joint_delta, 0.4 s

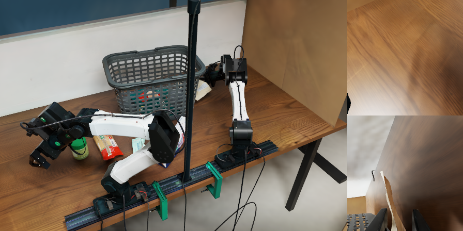R joints -28 159 126 -21 -63 33, 594 -392 43, 65 66 -37, -16 -36 -92, 21. L joints 52 45 41 -37 1 0, 166 460 217, 48 58 -65, 77 -64 0, 109. Camera -694 388 949, 71 -35 -61, -44 -90 0

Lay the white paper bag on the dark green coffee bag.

R418400593372449489479 L500500500500500500501
